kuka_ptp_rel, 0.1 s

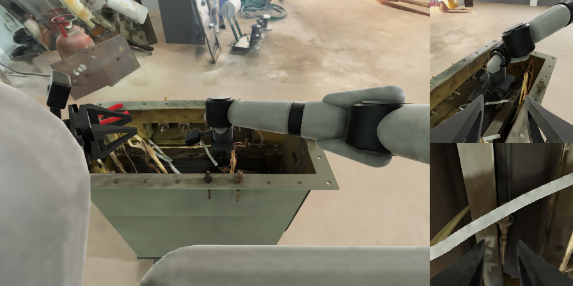R joints -55 4 -72 -77 -13 66 -67, 501 34 566, -2 -5 -100, 100 -5 -2, 30. L joints -57 105 -86 -118 68 -39 -49, 376 231 811, 47 -86 -17, -88 -48 -1, 40. Torso joints 500. Base. Camera 63 59 1086, 70 0 -72, 1 -100 0

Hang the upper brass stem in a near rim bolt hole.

R: PTP_REL {A1 1.63, A2 -0.15, A3 0.01, A4 1.09, A5 -0.56, A6 -0.89, A7 1.32}
R: GRIP(29.6)
L: GRIP(42.0)
